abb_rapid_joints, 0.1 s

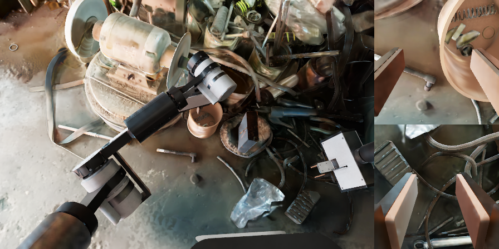R joints -70 88 71 -120 22 135 -67, 354 -233 222, -1 12 -99, 99 17 1, 27. L joints -134 -104 145 -59 -28 97 -69, 582 132 163, 0 0 -100, 26 -96 0, 50. Camera 222 201 950, 37 -6 -93, -5 -100 5
T_ROB_R: MoveAbsJ [-70.0,87.8,71.3,-120.2,21.9,135.3,-66.6], vmax, fine, tool0;
T_ROB_R: g_MoveTo 27.5;
T_ROB_L: MoveAbsJ [-134.4,-104.1,144.8,-59.3,-28.4,96.5,-69.1], vmax, fine, tool0;
T_ROB_L: g_MoveTo 50.0;

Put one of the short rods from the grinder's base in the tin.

T_ROB_R: g_MoveTo 25.9;
T_ROB_L: MoveAbsJ [-131.2,-102.7,142.7,-67.5,-26.3,102.2,-70.1], vmax, fine, tool0;
T_ROB_L: g_MoveTo 49.8;
